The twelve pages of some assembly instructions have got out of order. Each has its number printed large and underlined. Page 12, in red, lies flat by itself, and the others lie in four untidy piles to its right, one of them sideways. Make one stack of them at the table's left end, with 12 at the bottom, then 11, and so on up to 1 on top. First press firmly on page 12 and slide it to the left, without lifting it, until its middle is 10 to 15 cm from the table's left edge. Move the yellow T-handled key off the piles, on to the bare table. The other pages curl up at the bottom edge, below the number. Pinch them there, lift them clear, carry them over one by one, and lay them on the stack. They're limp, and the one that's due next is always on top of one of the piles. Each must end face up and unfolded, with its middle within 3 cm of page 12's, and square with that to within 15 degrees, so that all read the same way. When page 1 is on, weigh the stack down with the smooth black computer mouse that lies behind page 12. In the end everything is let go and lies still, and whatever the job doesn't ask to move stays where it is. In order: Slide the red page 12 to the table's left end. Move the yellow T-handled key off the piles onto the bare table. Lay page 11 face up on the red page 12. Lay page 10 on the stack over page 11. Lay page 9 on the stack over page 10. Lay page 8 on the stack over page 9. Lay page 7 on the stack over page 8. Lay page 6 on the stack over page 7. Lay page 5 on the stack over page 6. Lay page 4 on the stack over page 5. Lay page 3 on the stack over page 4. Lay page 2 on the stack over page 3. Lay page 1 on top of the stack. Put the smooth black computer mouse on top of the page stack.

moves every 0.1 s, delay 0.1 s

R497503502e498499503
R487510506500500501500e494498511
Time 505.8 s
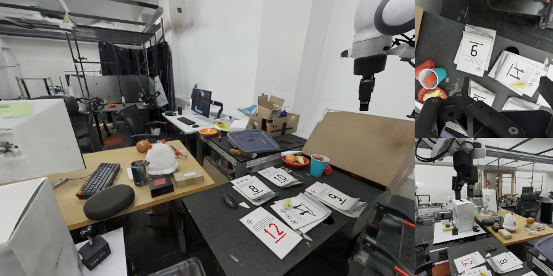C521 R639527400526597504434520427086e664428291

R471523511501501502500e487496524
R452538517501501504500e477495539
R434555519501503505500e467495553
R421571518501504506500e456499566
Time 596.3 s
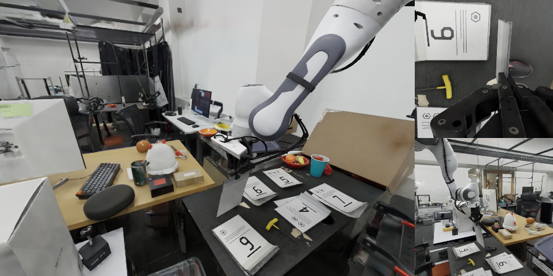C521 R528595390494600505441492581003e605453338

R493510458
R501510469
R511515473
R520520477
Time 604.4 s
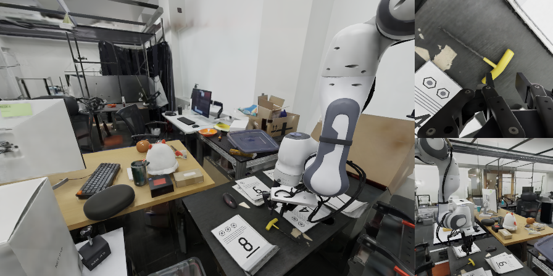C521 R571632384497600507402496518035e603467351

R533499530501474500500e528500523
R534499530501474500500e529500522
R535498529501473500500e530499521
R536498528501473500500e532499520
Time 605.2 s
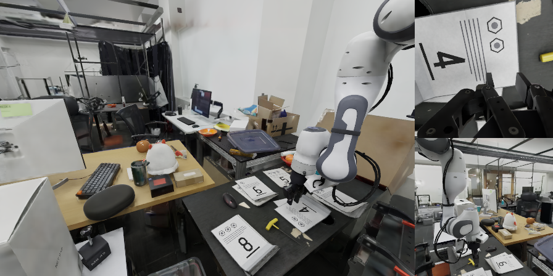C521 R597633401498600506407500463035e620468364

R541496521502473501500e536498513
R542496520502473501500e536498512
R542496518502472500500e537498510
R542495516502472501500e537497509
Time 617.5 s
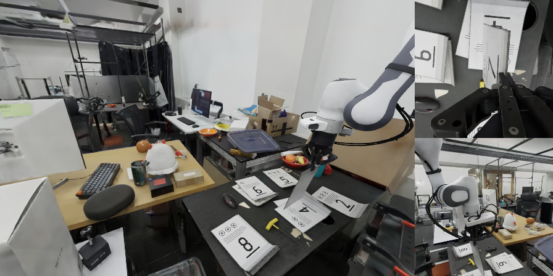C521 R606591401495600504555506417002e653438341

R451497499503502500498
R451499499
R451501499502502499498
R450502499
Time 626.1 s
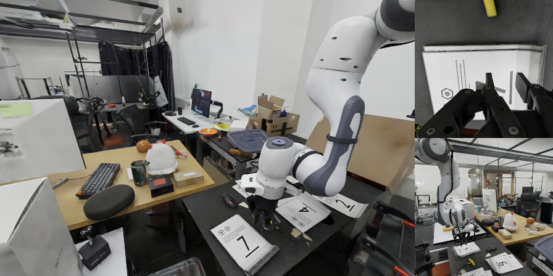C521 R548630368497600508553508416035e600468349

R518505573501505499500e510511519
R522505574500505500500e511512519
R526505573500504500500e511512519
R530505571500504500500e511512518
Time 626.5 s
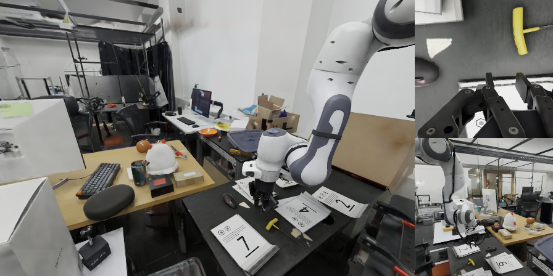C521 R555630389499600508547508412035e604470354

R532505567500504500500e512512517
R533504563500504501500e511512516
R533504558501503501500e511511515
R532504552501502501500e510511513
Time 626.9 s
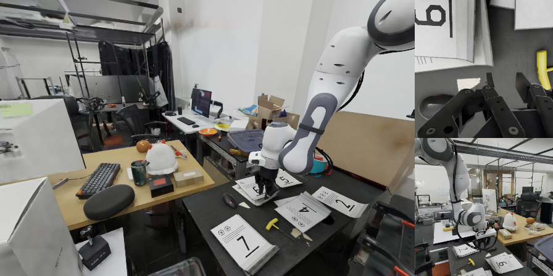C521 R566630409498600507542507409035e609471359

R529504545501502501500e508510512
R525503538e507509510
R519503530501501501500e504508508
R512503521e502507505
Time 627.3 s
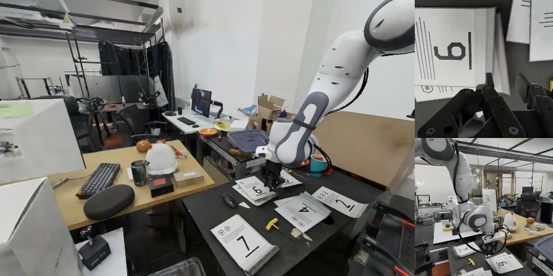C521 R575630421497600507539508408035e612473363

R506503514e499506503
R501504509
R500504508
R500503507
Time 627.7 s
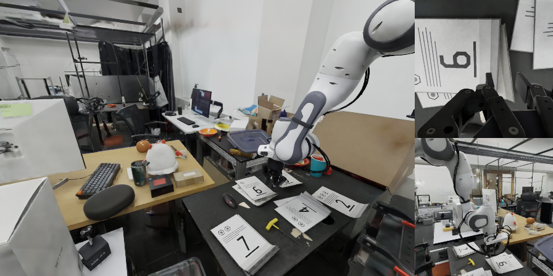C521 R577630424496600507538508408035e613473363

R500503507
R500503506
R500502505
R500501503
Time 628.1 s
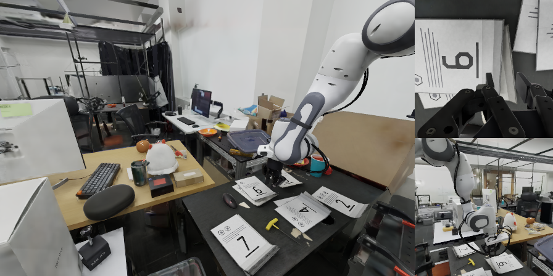C521 R577631425496600508539509408035e613474364

hold
hold
hold
hold
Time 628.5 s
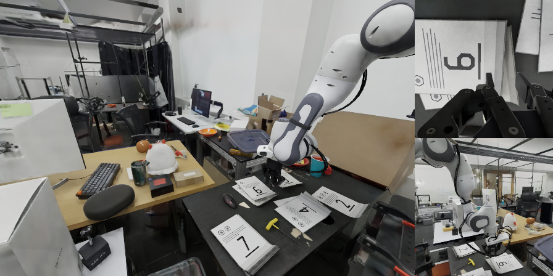C521 R577631426497600508539509408035e612475364

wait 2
R499512503
R497523508
R496523508
R496528508
R496528507
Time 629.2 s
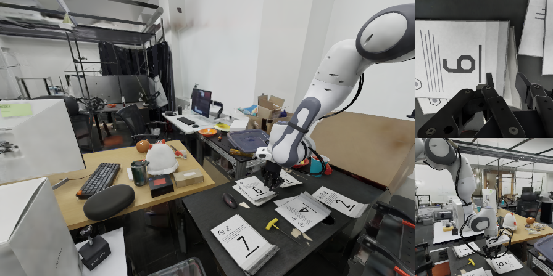C521 R577635427497600508539508408035e611478365

R497524507
R497520506
R497517506
R498515506
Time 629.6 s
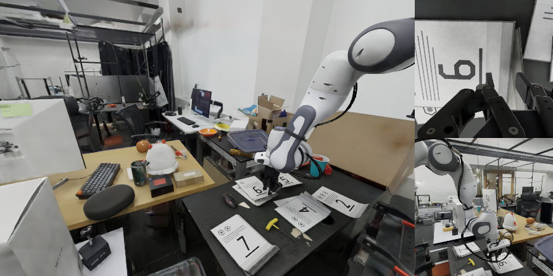C521 R576642427498600507539507408035e610484367

R498514505
R498510505
R498510504
R499510503
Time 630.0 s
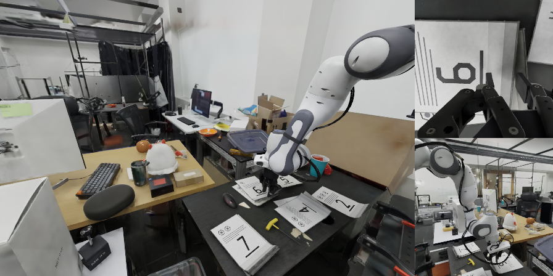C521 R576645428498600507539507408035e609488367

R499508503
R499508503
R499507503
R499507503
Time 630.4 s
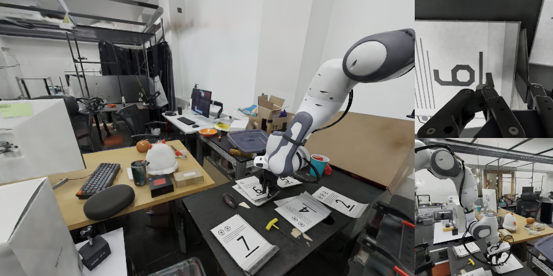C521 R576647428498600507539507408035e609489368

R499506503
R499505504
R499504504
R499503504
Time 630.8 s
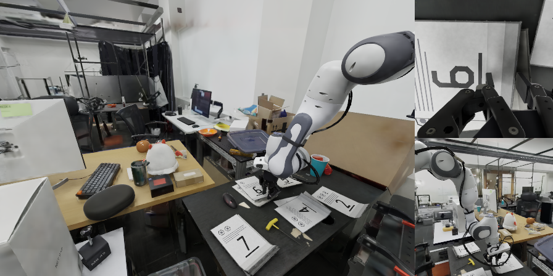C521 R576648428498600506539507408035e609490368

R499503503
R499503503501500502465
R499502502501500502465
R499502501500500501468
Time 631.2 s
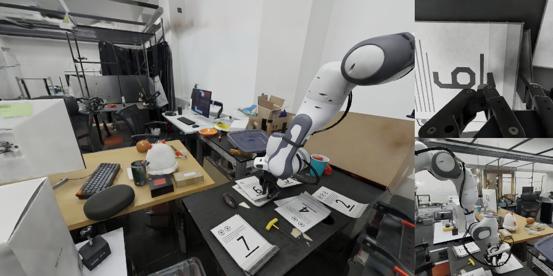C521 R576649428498600508539508408027e609491368

R498501500500500501478
R497500499500500501488
R497500498
R498500498
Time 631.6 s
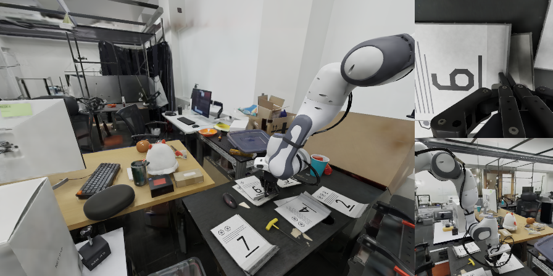C521 R576649429497600508539509408003e609491369

hold
hold
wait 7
R500491500
R500483501
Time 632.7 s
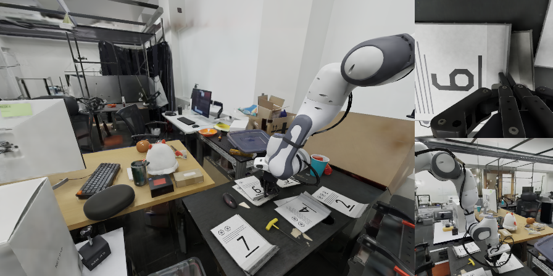C521 R576649428496600508539509408003e610491369

R499461503
R498441505
R499425505
R501416503498500498498
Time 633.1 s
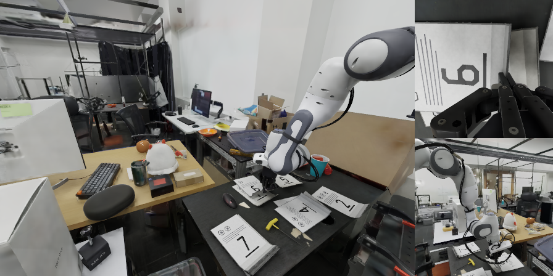C521 R574642432495599510539511408003e611486367

R502414502497500498498
R503415502497500498498
R503418503497500498498
R503420504497500498498
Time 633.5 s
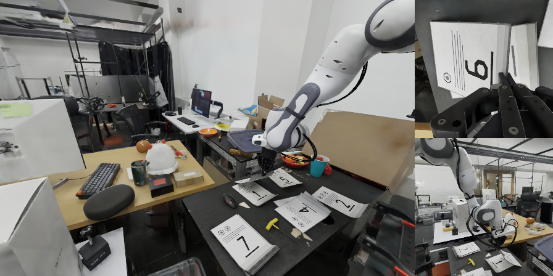C521 R571619437495599510539511408003e614471362

R496425496497497498498
R489428489498494498498
R482446474498493498498
R477463463498493498498
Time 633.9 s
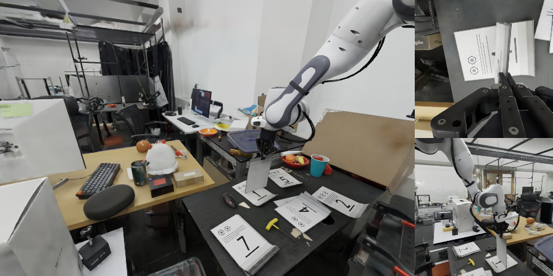C521 R568598439494599509541511410003e618459356

R476477456498493497498
R475488453498494497498
R476492454499496497498
R477493455499497498498
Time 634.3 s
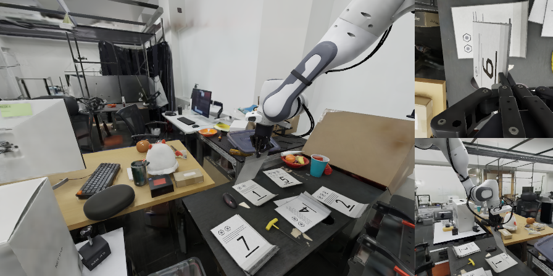C521 R559592429494600508550510414003e617454350

R477493457500498498498
R476492458500498499498
R476492459501498499498
R475492459501498499498
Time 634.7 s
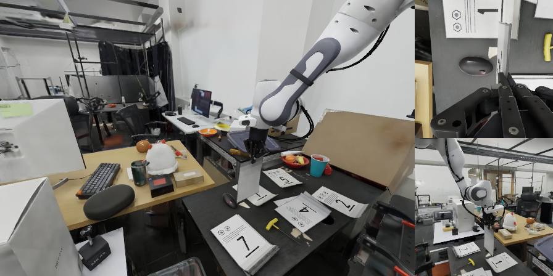C521 R550592416495600506555508417003e614453346

R475493459501498499498
R475493460
R475494461501500499498
R475495461
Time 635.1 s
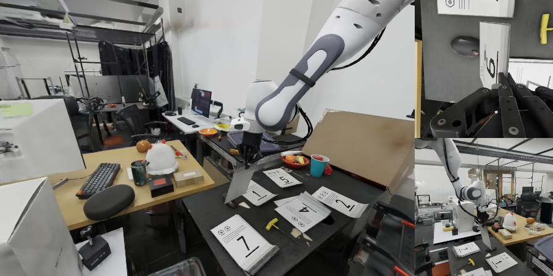C521 R541592406495600505558508419003e611452343

R475496462502501500498
R475497462
R474498462
R474499462501503499498
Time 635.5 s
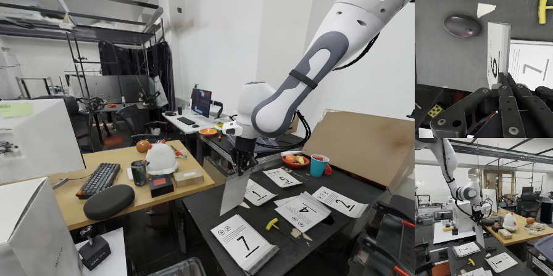C521 R531593393494600506560508421003e607452338

R480505461501503499498
R487512460501503499498
R494512470501503499498
R506517474501503499498
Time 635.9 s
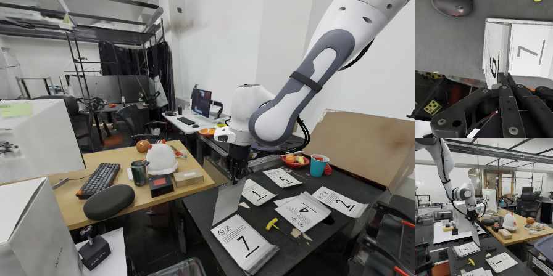C521 R525595380494600505560508421003e604452334

R515521476502503500498
R522525475502503500498
R525528472502503499498
R525531472502503499498
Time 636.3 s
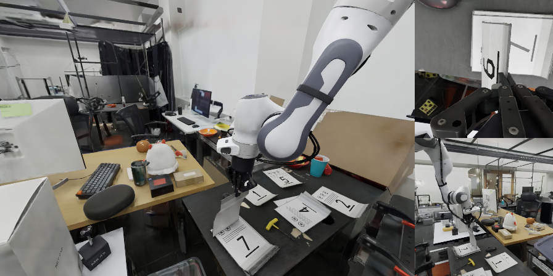C521 R527602372494600505561508421003e601453333

R523532474502503499498
R522531476502503499498
R521532478502503500498
R520532478502503500498
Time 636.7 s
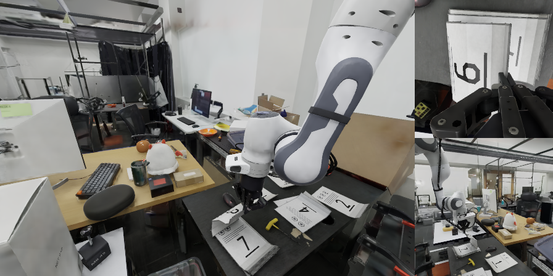C521 R534612363495600505560507421003e598456331

R520533479502503500498
R518536481502503499498
R517538483502503499498
R514538487503503499498
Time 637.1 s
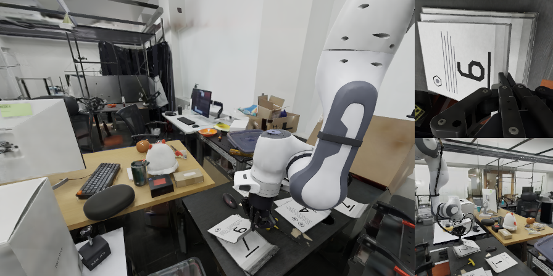C521 R540623355494600504560507420003e592461330

R511537491503503500498
R508533494503503500498
R505530497502503500498
R502524501502503499498
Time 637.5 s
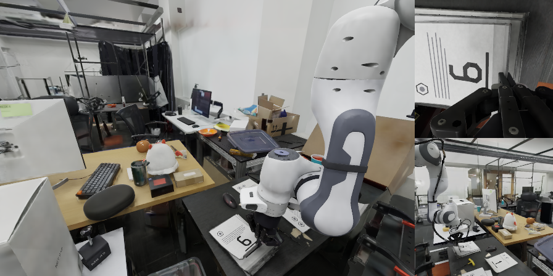C521 R544634350495600505560507420003e586469329

R499520504502503499498
R497515506503503500498
R496512506503503500498
R497509506503503500498
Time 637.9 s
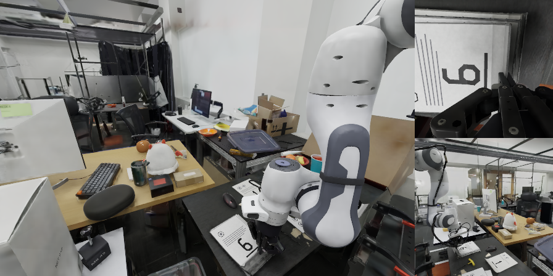C521 R545640349495600504560507420003e584474329

R497506506503503500498
R497503507502503500533
R497501507502503500533
R497500507502503499530
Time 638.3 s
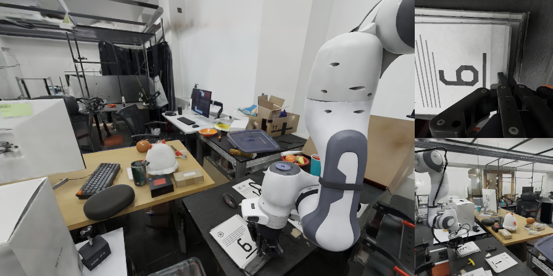C521 R545642348494600505560507421010e583476329

R497500507502503499521
R498500506502503499511
R499501505502503499500
R500501503
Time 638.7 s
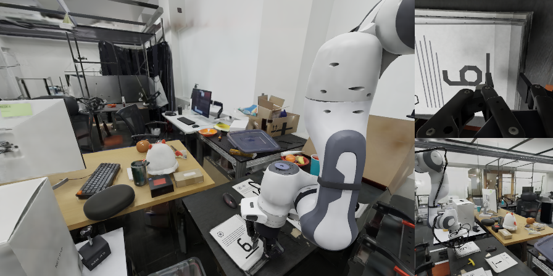C521 R544641350494600506559508420035e582476329

hold
hold
hold
hold
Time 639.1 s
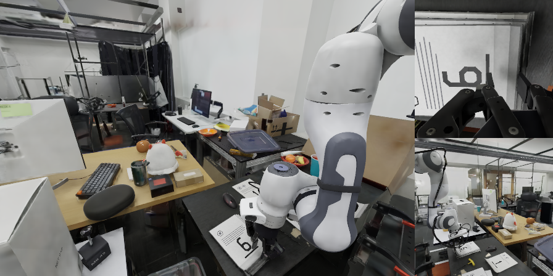C521 R544642350495600507558509419035e582477327

hold
hold
hold
R500477499
R500455499
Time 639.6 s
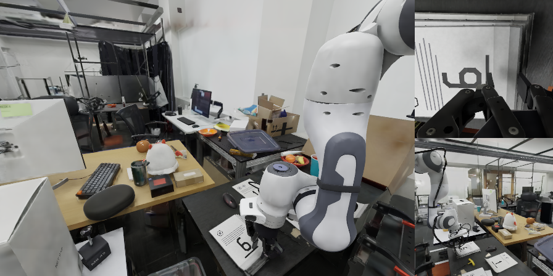C521 R544642350495600507558508419035e582476327

R501456499
R504462498
R508475496
R509486495
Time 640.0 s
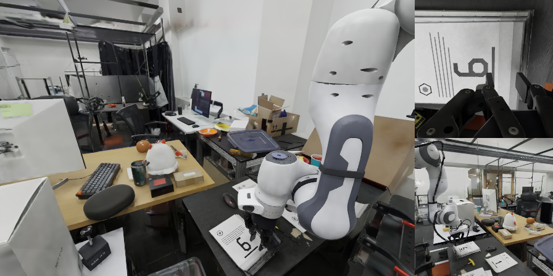C521 R542633351495600507557509418035e585470326

R509492496
R507494496
R505494497
R502494499
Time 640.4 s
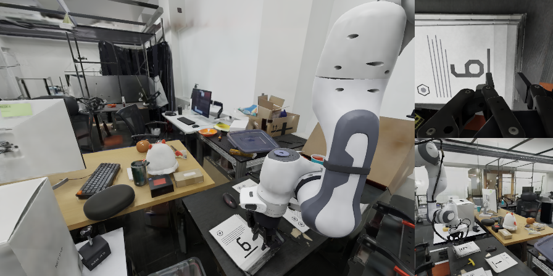C521 R544632350496600507557508418035e586467326

R500496499
R499498500
hold
hold
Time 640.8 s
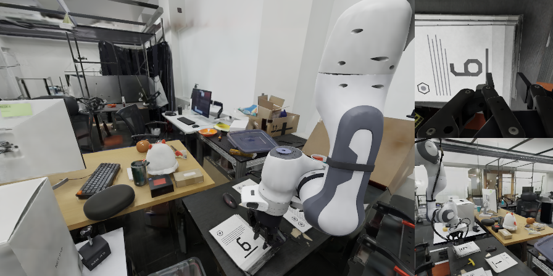C521 R545630350495600507558508419035e587466326

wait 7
R500502506e500502504
R502502521500501500500e503504513
R507503544500503500500e508506526
R514504572500505500500e514509542
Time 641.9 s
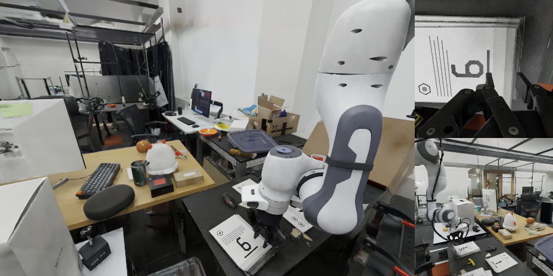C521 R545630352495600507558508419035e588466328

R524506597500507499500e522512555
R537508614500509499500e531516566
R551510624499510499500e540519571
R565510628498510500500e550521573
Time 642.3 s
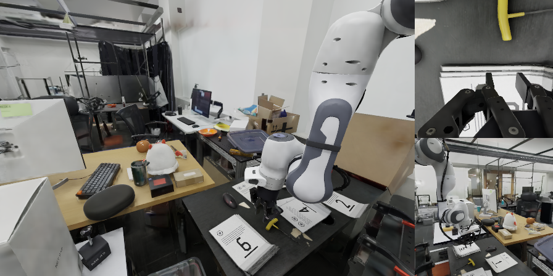C521 R555630381497600509552510415035e595468342

R579510626498511500500e558522570
R555510584498508501500e542518548
R562509578498508502500e546518543
R570509574497507502500e550519539
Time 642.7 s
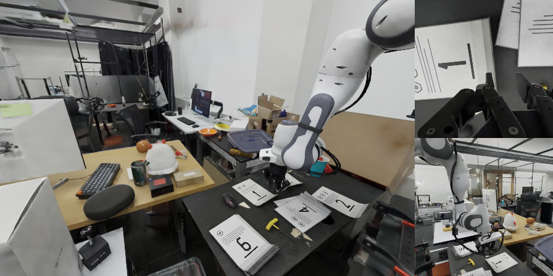C521 R580630418499600510543509410035e612471361

R586507578497508502500e558519538
R597506576498509502500e564519535
R593506564499508503500e561518529
R574506547499507503500e550516521
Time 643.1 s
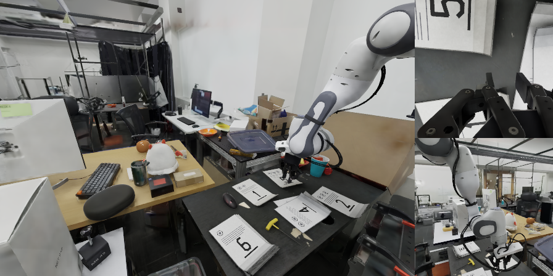C521 R609630441500600509536509407035e628475371

R544507528498504503500e532514513
R513507514498502503500e514511508
R494507505498501503500
R486506502
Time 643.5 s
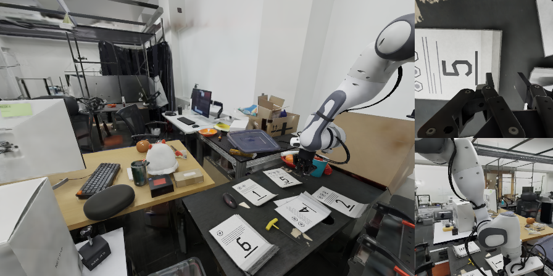C521 R628631451499600509532509406035e640477375

R488505501
R492505501
R495505501
R496504501
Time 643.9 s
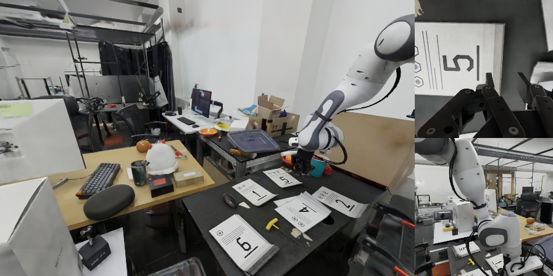C521 R625631450497600508532509406035e640477375

R497503501
R498502501
hold
hold
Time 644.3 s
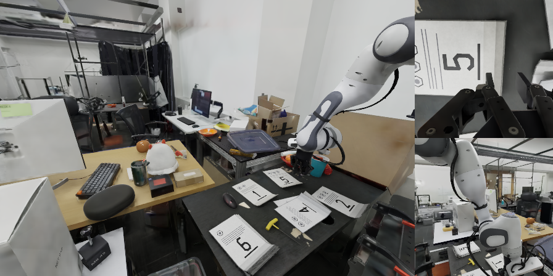C521 R624632451497600508531508405035e639479376

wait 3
R499510504
R498521508
R498530509
R498534509
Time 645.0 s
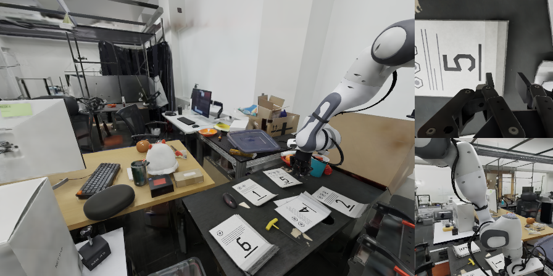C521 R624634452497600507531508405035e639481377

R498528507
R498522507
R498517507
R498514507
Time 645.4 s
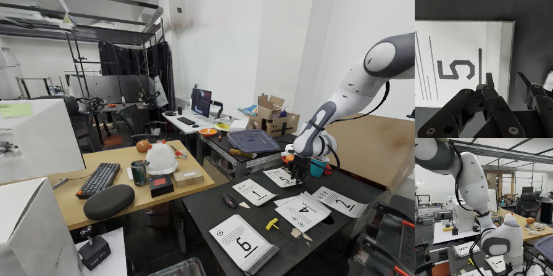C521 R624642452497600506531507405035e639488379

R499513506
R499509504
R499509503
R500509503
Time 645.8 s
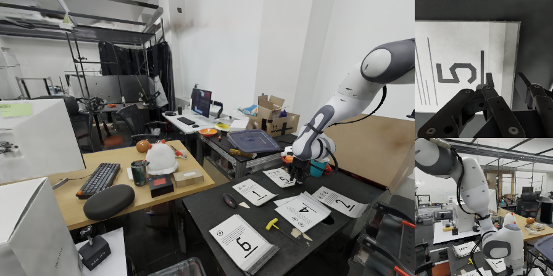C521 R624646453497600506531507405035e638491380

R500507503
R500507502
R500507502
R500506502
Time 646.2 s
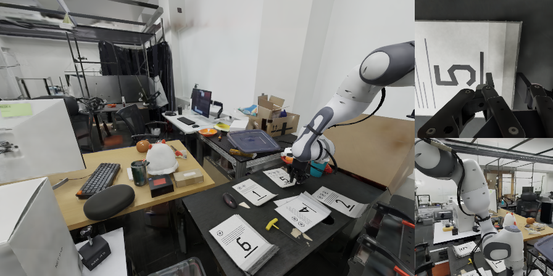C521 R624648453497600506531507405035e638493380

R500506503
R500505503
R499504503
R500503503
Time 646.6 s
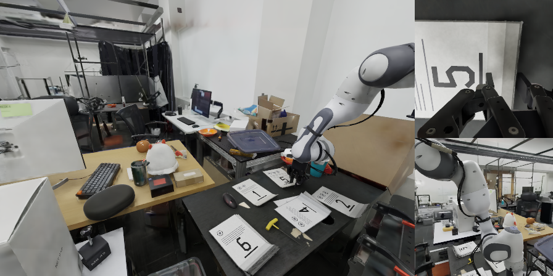C521 R624649453497600506531506405035e638494380

R500502503
R500501503502500500465
R500501503502500500465
R500501502502500500468
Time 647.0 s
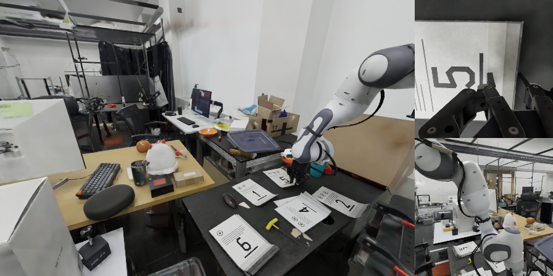C521 R624649453497600506531507405032e638494380

R500501502502500500478
R500501501501500500488
hold
hold
